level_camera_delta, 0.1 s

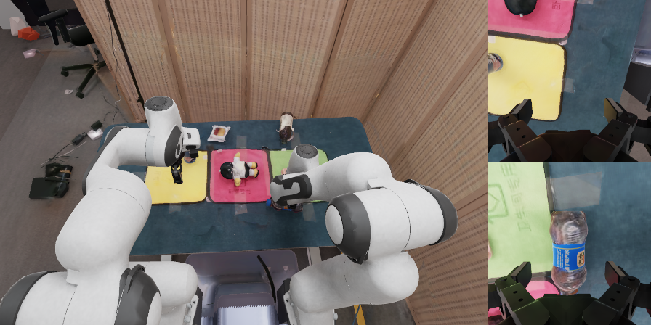R 214 1022 504, 0 100 0, -8 0 -100, 85. L -211 823 505, -3 100 0, 18 1 -98, 85. Camera 1120, 2 83 55, 100 -2 0

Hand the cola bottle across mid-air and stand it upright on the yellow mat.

R500500500500500500501 L493497482500503497500
